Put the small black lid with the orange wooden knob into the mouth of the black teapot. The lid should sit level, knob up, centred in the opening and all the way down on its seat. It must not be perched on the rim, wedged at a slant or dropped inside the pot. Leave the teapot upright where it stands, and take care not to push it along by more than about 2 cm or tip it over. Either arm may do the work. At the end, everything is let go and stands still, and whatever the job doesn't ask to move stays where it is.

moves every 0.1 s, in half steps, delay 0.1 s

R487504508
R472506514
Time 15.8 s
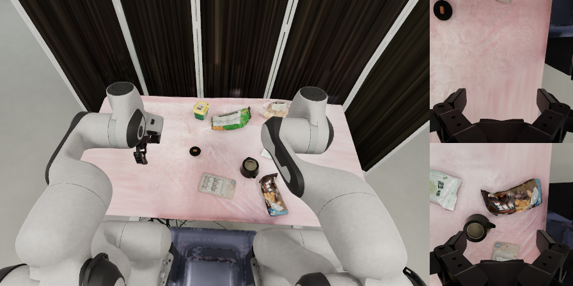C557 R564700367501600500494500400085e557616249 L435701371500600499497499400085e433616253

R438516534500500500495
R407526551500500500495
R374538570497500501491
R355548580496500501495
R346554588496500501491
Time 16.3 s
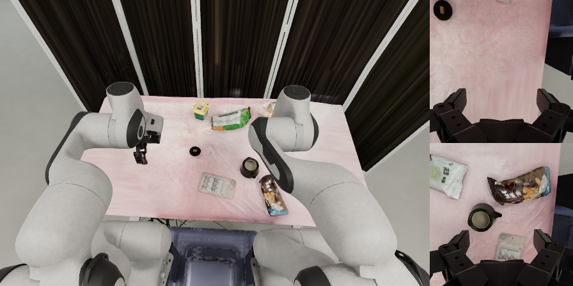C557 R552702373501600502496502400076e557613255 L435701371500600499497499400085e433616253

R343560593495500503495
R344566596495500503491
R344568596493500502495
R344574594492502504491
R346578594493502502495
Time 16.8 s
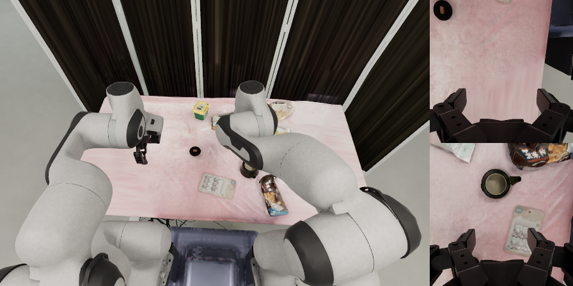C557 R524712387501600502498502400063e554608277 L435701371500600499497499400085e433616253

R350586596495500503492
R353592594496500501495
R355602593496500501491
R358610592496500501495
R371614584496500501493
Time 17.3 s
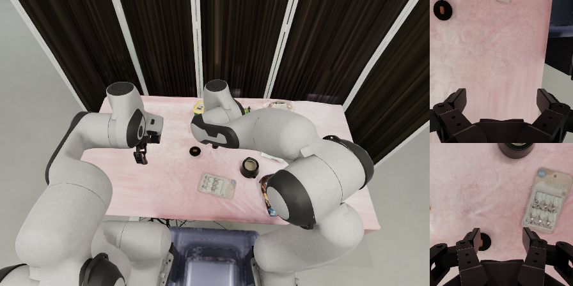C557 R498725401500600501500501400051e549611305 L435701371500600499497499400085e433616253

R382616577
R406610566498502499493
R425602555
R448586542
R466572533
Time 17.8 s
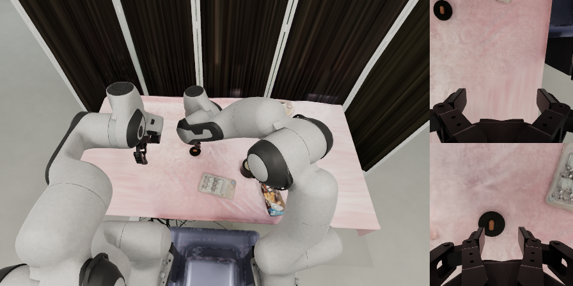C557 R480743411500600499501499400042e543622328 L435701371500600499497499400085e433616253

R479554527
R487540521
R492528516
R494522513
R494516511
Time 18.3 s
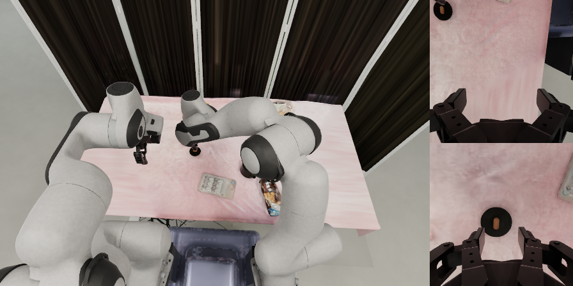C557 R477751413500600499500499400042e540627334 L435701371500600499497499400085e433616253

R495514509
R497512509
R497512509
R497512509
R496512507
R497510503
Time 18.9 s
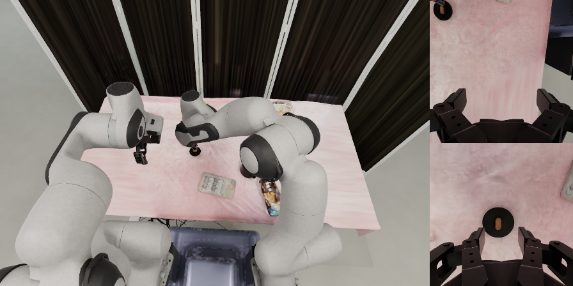C557 R477752414500600499500499400042e540628335 L435701371500600499497499400085e433616253

R499506502
hold
hold
R502496501
hold
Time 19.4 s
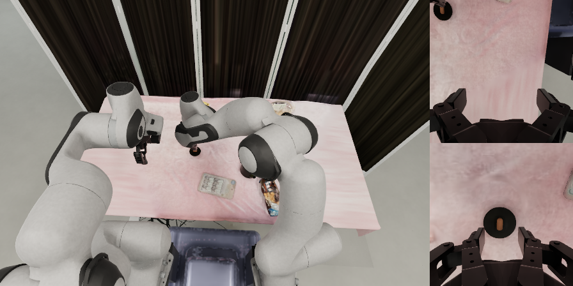C557 R477753415500600500499500400042e539629335 L435701371500600499497499400085e433616253

hold
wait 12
R500510500500500500490
R497524501500502500490
R497544503500504500493
R496564505500506500500
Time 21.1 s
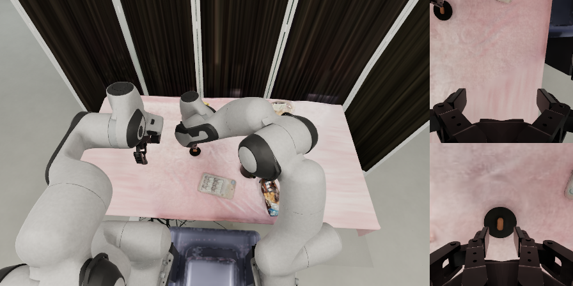C557 R477754415501600500499500400032e539629336 L435701371500600499497499400085e433616253

R494572506499508502500
R494572506499508502500
R491560508
R491548509
R491534509
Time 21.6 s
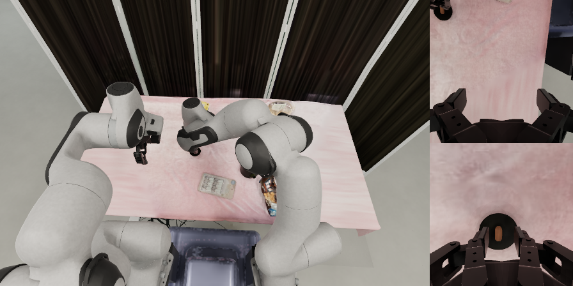C557 R477763414500600498496498400032e538633339 L435701371500600499497499400085e433616253

R490526511
R490518511
R489514513
R490514511
R490514511
R492514512
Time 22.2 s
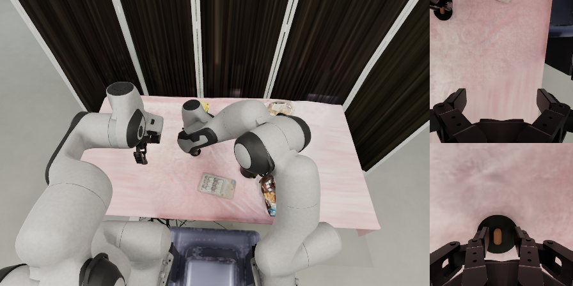C557 R477765414500600498496498400032e537634340 L435701371500600499497499400085e433616253

R492512512
R493510508
R496506507
R499502504
hold
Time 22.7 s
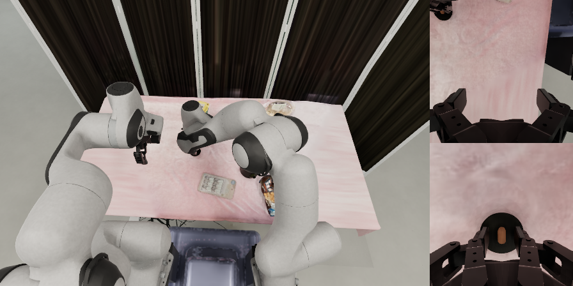C557 R476767415500600499495499400032e536636341 L435701371500600499497499400085e433616253

hold
R501496498
R501498496
R501498496
R501498496
R501498496
R501498496
R501498496
R501498496
R503498497
R503498497
R503498497
R503498497
R503498497
R503498497
R503498497500500500468
R503496497500500500468
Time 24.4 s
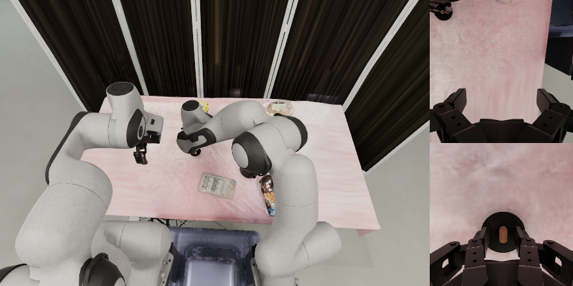C557 R476767416500600499495499400031e536636342 L435701371500600499497499400085e433616253

R503496497500500500471
R503496497500500500481
R501498498500500500490
R500498500500500500490
R500482500500500500490
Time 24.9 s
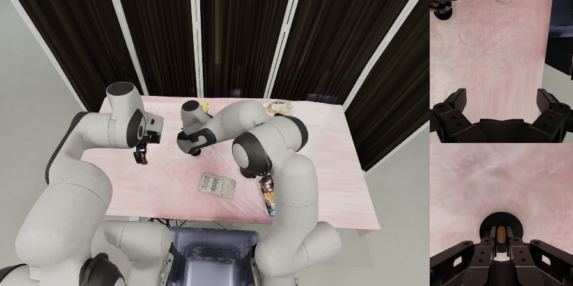C557 R476767415500600499495499400010e536635341 L435701371500600499497499400085e433616253

R499466502
R503426499
R506392496
R534362480
R560344465
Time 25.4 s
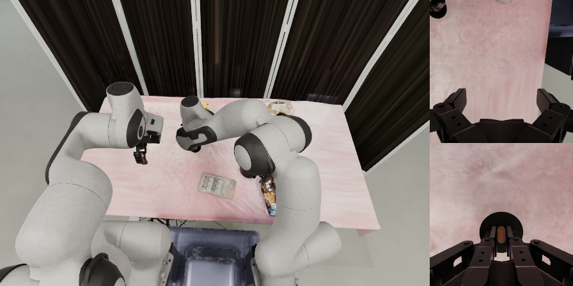C557 R476758417501600501494501400010e538631337 L435701371500600499497499400085e433616253

R605370444
R642402429496496501490
R665448416496496501490
R676478409496496501490
R674494408497496503490
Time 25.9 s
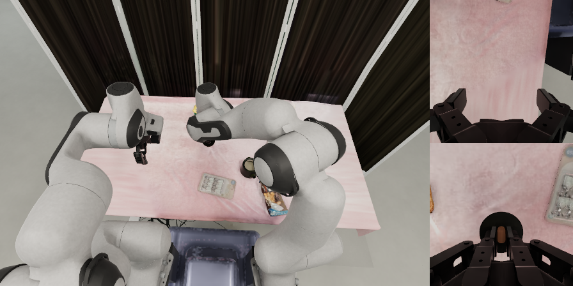C557 R497738410502600501493501400010e547617320 L435701371500600499497499400085e433616253

R670498413499494504490
R657500421501494504490
R645500430503494505490
R618506442504496506490
R595512454504496506490
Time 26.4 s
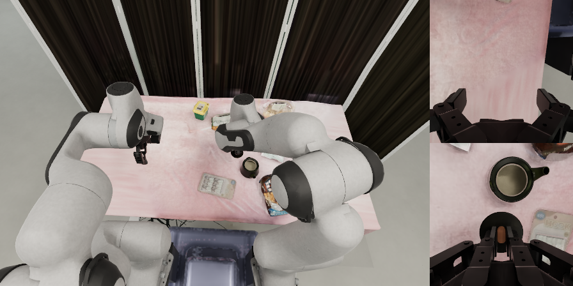C557 R529739395502600498493498400010e554610303 L435701371500600499497499400085e433616253

R566520467504494506490
R543526478503494505490
R521524492503494505490
R508522501503496505490
R499516508503496505490
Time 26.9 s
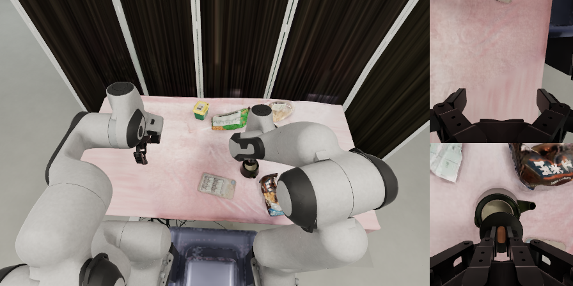C557 R541744388502600499493499400010e555609298 L435701371500600499497499400085e433616253

R496512511503496505490
R495508515503496505490
R495506515501496504490
R495506515501496504490
R495506515501496504490
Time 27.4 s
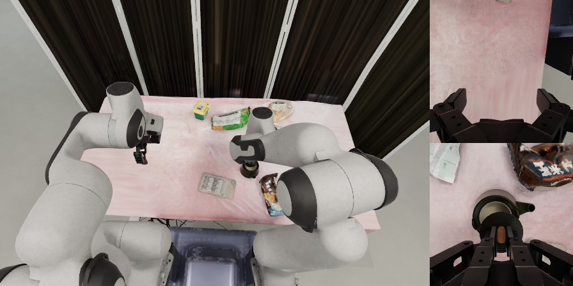C557 R542745388502600499493500400010e556609298 L435701371500600499497499400085e433616253

R495506515501496504490
R495506515
R497504514
R498502512
R497500509
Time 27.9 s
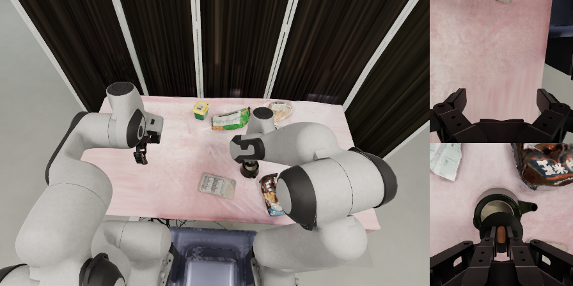C557 R542745388500600500495500400010e556609299 L435701371500600499497499400085e433616253

R497498508
R499498504
hold
hold
hold
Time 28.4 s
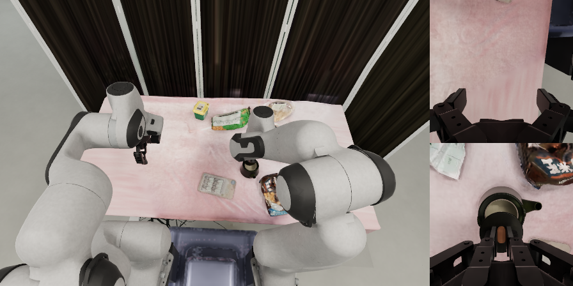C557 R541746390500600500495500400010e556609300 L435701371500600499497499400085e433616253

R499500496
R499500496
R499500496
R499500496
R499500496
R499500496
R499500496
R499500496
R499500496
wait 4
R501504498
R503510499
R503512499
R506516502
R507520504
R510522508
R511524510
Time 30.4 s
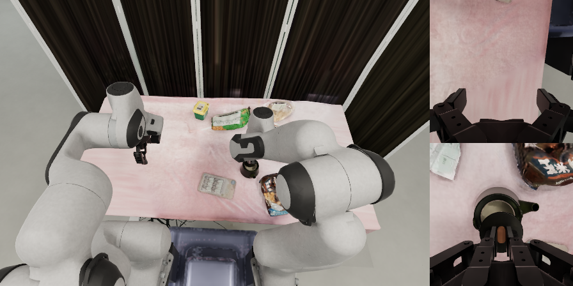C557 R541747389500600498495498400010e556609301 L435701371500600499497499400085e433616253

R513526513
R515526513
R516526514
R516526514
R515522513505498497490
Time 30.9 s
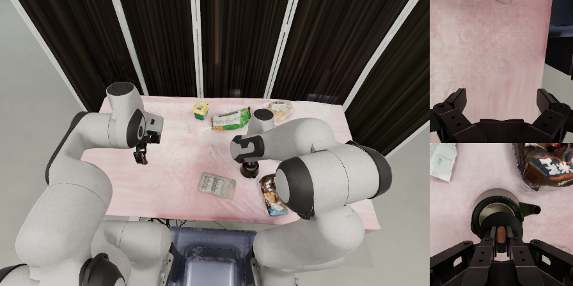C557 R542750389499600497494497400010e556610304 L435701371500600499497499400085e433616253

R513518513505496497490
R511514512505496497490
R511510512505498497490
R511508512504498499490
R511508512506498500490
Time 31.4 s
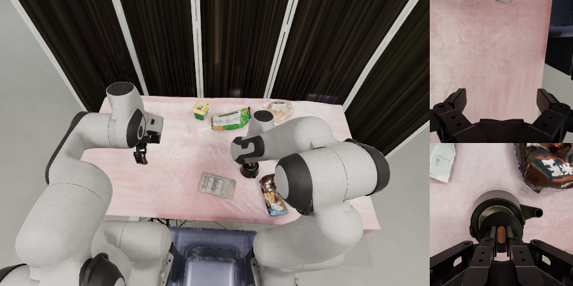C557 R543752388500600497494497400010e556611306 L435701371500600499497499400085e433616253

R510508514506498500490
R509508509
R507508504
R502506501
hold
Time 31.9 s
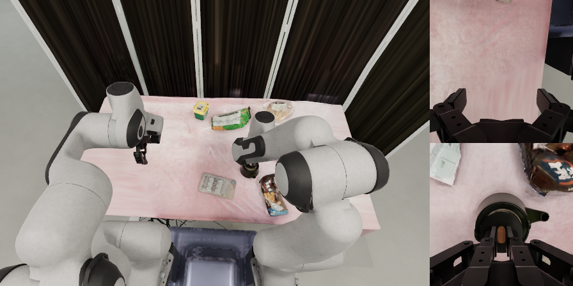C557 R544753390500600500495500400010e557611307 L435701371500600499497499400085e433616253

hold
R498500499
hold
hold
R498502499
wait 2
R498504499
R498504499
R498504499
R500504500
R499504502
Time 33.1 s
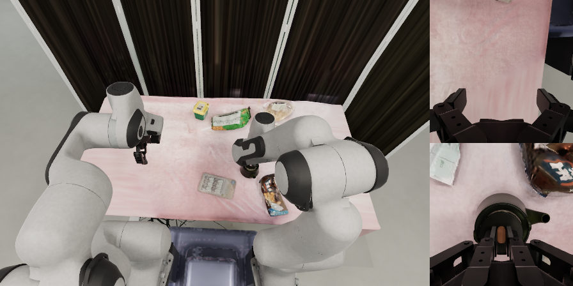C557 R544754390500600500495500400010e557611308 L435701371500600499497499400085e433616253

R499504502
R499504502
R499504502
hold
R499504502
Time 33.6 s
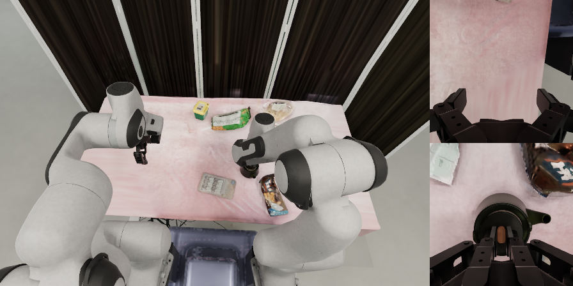C557 R544755390500600500496500400010e557611309 L435701371500600499497499400085e433616253

R499504502
R499506502
R499508502
R499510502
R501512503
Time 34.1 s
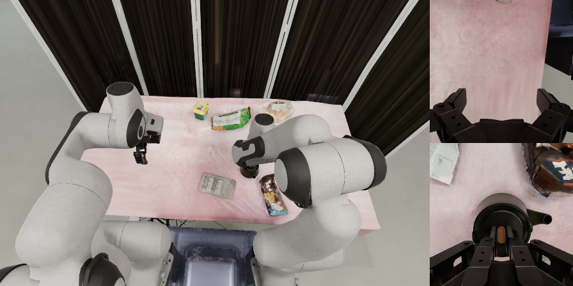C557 R544756390499600500496500400010e557612310 L435701371500600499497499400085e433616253

R501512503
R501514503
R501514503
R501514503
R501514503
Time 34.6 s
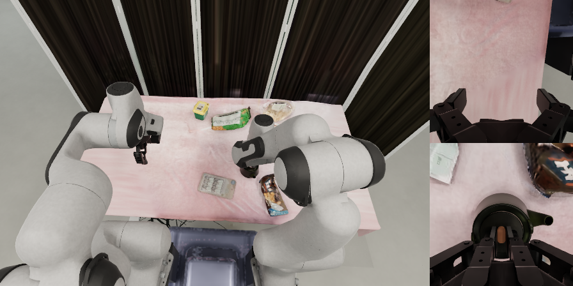C557 R544757390500600500497500400011e557612311 L435701371500600499497499400085e433616253

R500500500500500500490
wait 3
R500500500500500500520
R500500500500500500520
R500500500500500500520
R500498500500500500511
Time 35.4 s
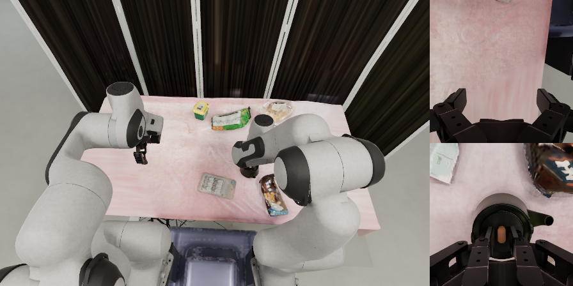C557 R544758390500600500497500400024e557612311 L435701371500600499497499400085e433616253

R500490500500500500505
R500484500
R500460500500500500519
R500436500500500500517
R501404498500500500535
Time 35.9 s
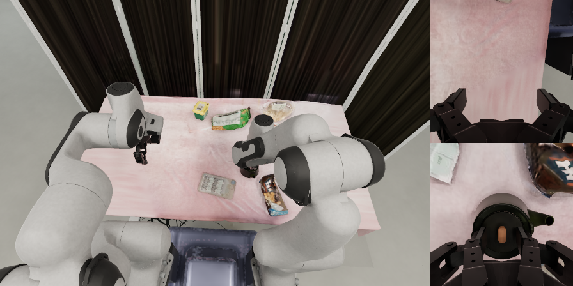C557 R544757390500600501497501400042e557612309 L435701371500600499497499400085e433616253

R499378496498500499526
R497370495497500501531
R494374492497500501522
R491398489497498503513
R492422487
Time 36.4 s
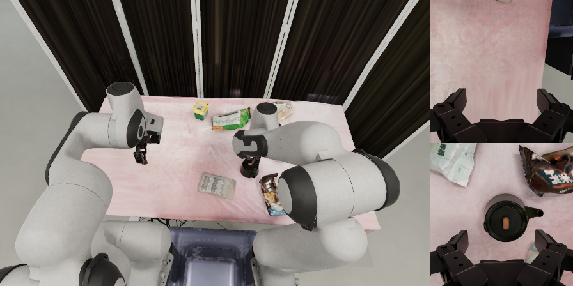C557 R545740392501600502496502400083e556609297 L435701371500600499497499400085e433616253

R490452486
R492470487
R491480489
R491484489
R491484491
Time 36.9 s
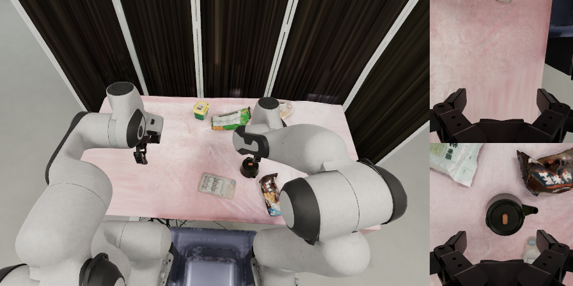C557 R545734391501600502497502400085e556608291 L435701371500600499497499400085e433616253

R491484491
R492484493
R495486496
R497490497
hold
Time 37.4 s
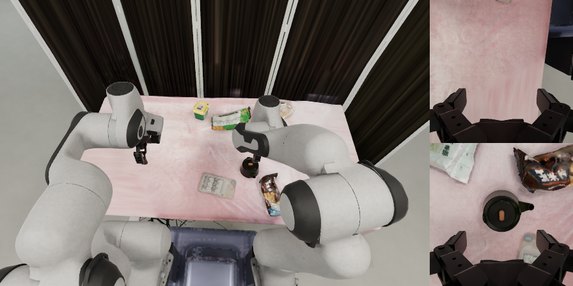C557 R544732390499600500497500400085e556608290 L435701371500600499497499400085e433616253

hold
R502504501
R502504501
R502504501
R500504500
R500504500
R500504500
R500504500
R500504500
R500504500
R500504500
R500504500
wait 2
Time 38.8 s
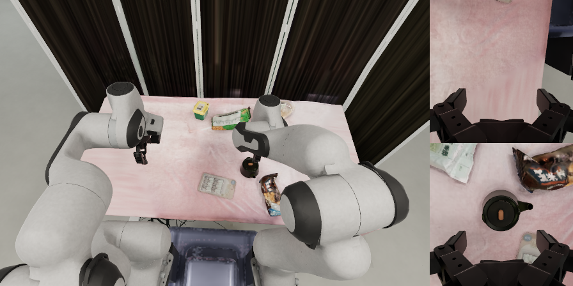C557 R544732390499600500497500400085e556608290 L435701371500600499497499400085e433616253

hold
hold
hold
hold
hold
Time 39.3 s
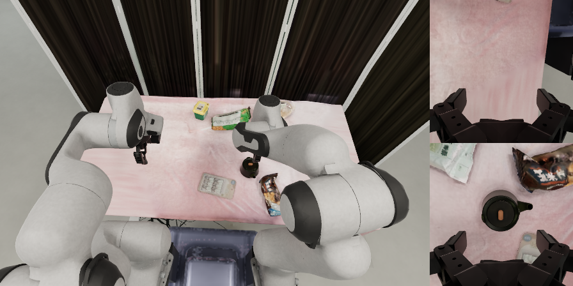C557 R544732390499600499497499400085e556608290 L435701371500600499497499400085e433616253

hold
hold
hold
hold
hold
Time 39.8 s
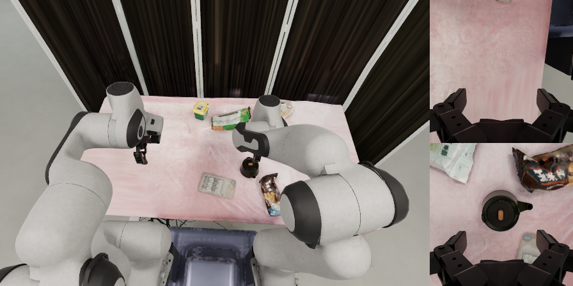C557 R544732390499600499497499400085e556608290 L435701371500600499497499400085e433616253

hold
hold
hold
hold
hold
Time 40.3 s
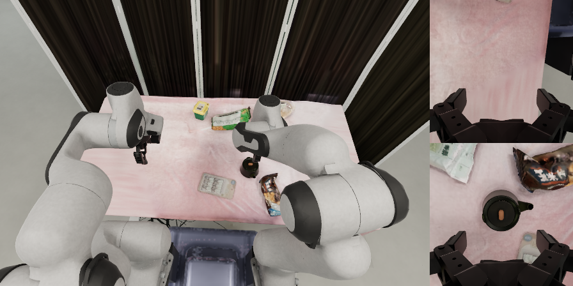C557 R544732390499600500497500400085e556608290 L435701371500600499497499400085e433616253

done
